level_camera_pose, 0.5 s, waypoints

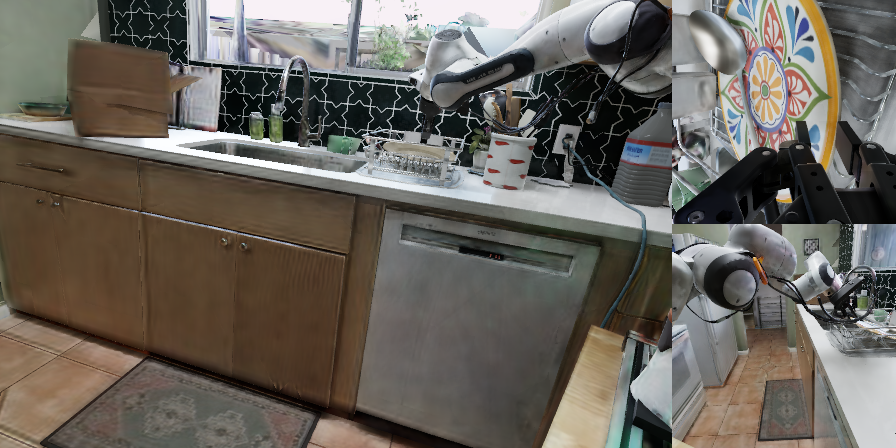R 302 112 1291, 10 81 58, -13 59 -79, 27. Camera 256, 3 32 95, 100 -10 0
R576528573510581558487559421027

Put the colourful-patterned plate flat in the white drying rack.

R576535576510583555486556418026
